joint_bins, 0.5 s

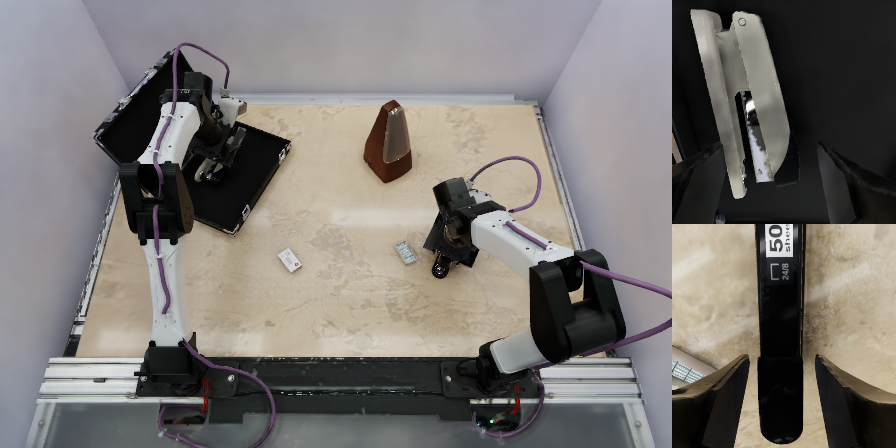R joints 17 85 47 -35 14 41, 268 -244 33, 33 -16 -93, -44 -90 0, 55. L joints 0 139 127 -60 6 23, 514 302 47, 28 -11 -95, -41 -91 -2, 72. Camera -157 6 955, 48 0 -88, 0 -100 0

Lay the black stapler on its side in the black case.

128 128 128 128 128 128 163 128 122 131 132 127 128 211
